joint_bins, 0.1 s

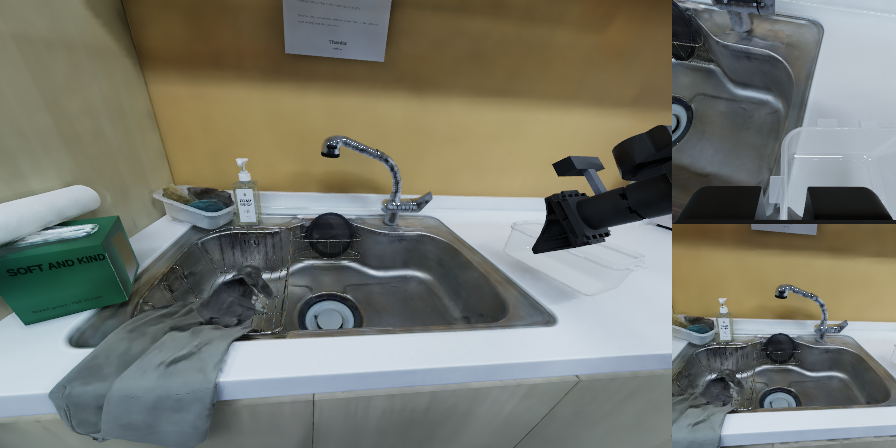R joints -17 125 119 -42 -21 -20, 539 -111 91, 70 17 -69, 22 -98 -2, 4. Camera 222 369 311, 89 -13 -43, -13 -99 5

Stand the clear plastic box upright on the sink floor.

128 128 128 128 128 128 0
